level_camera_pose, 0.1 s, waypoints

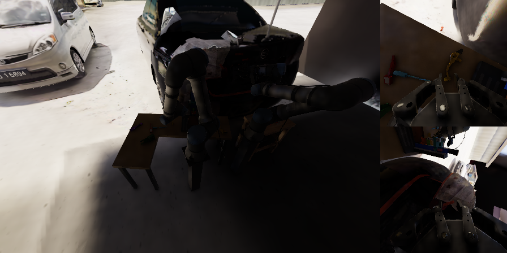R 366 479 1067, -77 32 56, -45 -89 -10, 42. L -176 882 967, -11 95 29, 90 -3 43, 35. Camera 1448, 0 71 70, 100 0 0
R591620517423532556455411490042 L456721492489595529590497543035

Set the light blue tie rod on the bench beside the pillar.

R592620517424532556456411490042 L456718491489595529590497543034
